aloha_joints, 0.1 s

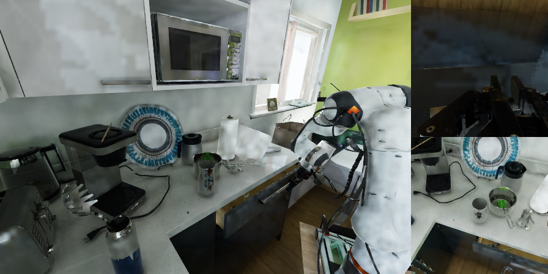R joints -45 18 -26 -136 57 140 -95, 217 -443 -89, 40 11 -91, 34 90 26, 20. Camera 321 528 565, 41 -84 -36, -90 -44 1
[-0.783, 0.318, -0.448, -2.367, 1.003, 2.437, -1.666, 0.23]

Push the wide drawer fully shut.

[-0.773, 0.418, -0.412, -2.224, 1.041, 2.430, -1.599, 0.23]
